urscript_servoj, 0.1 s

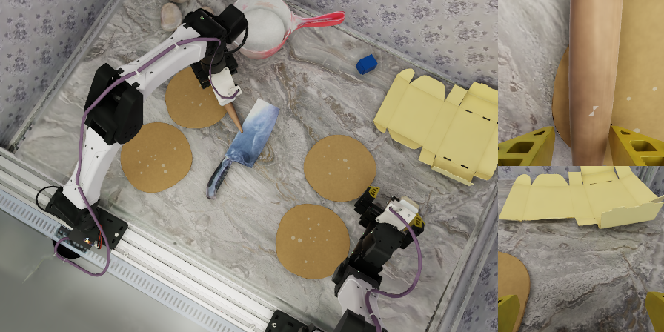R joints -1 89 20 42 7 1, 375 -332 68, 89 -14 -44, -13 -99 5, 93. L joints -14 138 119 -69 1 112, 465 199 29, 3 -1 -100, -82 57 -3, 39. Camera 104 -94 1062, 18 10 -98, 48 -88 0
servoj([-0.0201, 1.5461, 0.3529, 0.7391, 0.1235, 0.0121]) # right
rq_move(0) # right
servoj([-0.2514, 2.4045, 2.0786, -1.2015, 0.0144, 1.9573]) # left
rq_move(148) # left

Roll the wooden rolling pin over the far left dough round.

servoj([-0.2516, 2.4124, 2.0704, -1.2289, 0.0145, 1.9331]) # left
rq_move(150) # left
